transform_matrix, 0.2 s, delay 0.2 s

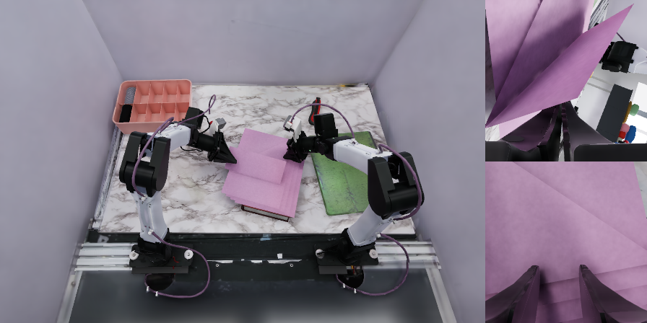R 359 -130 82, 36 71 -60, 88 -47 -4, 31. L 313 70 109, -6 -90 -43, 4 -43 90, 0. Camera -175 52 946, 49 -2 -87, -1 -100 1
right matrix: 0.313 0.879 0.359 0.359 0.516 -0.475 0.713 -0.130 0.797 -0.038 -0.602 0.082; gripper: 0.031
left matrix: 0.997 0.037 -0.062 0.313 -0.040 -0.431 -0.901 0.070 -0.060 0.902 -0.428 0.109; gripper: 0.000

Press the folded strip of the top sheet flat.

right matrix: 0.363 0.872 0.328 0.352 0.545 -0.484 0.684 -0.133 0.756 -0.070 -0.651 0.061; gripper: 0.030
left matrix: 1.000 0.018 0.022 0.322 0.028 -0.624 -0.781 0.013 0.000 0.781 -0.625 0.104
